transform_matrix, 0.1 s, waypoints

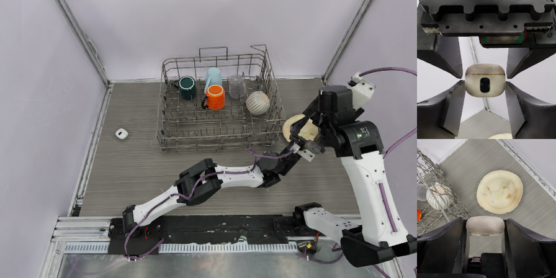R 262 -329 345, 76 -42 -49, -58 -79 -22, 65. L 256 -317 319, 51 -58 64, -59 -77 -23, 54. Camera -172 10 941, 51 2 -86, -1 -100 -3
right matrix: 0.292 -0.578 0.762 0.262 -0.452 -0.786 -0.422 -0.329 0.843 -0.221 -0.490 0.345; gripper: 0.065
left matrix: -0.628 -0.589 0.509 0.256 0.255 -0.773 -0.580 -0.317 0.735 -0.234 0.636 0.319; gripper: 0.054

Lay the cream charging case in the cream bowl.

right matrix: 0.289 -0.576 0.764 0.263 -0.448 -0.787 -0.424 -0.329 0.846 -0.219 -0.486 0.346; gripper: 0.064
left matrix: -0.630 -0.582 0.513 0.256 0.244 -0.776 -0.581 -0.317 0.737 -0.241 0.631 0.318; gripper: 0.043
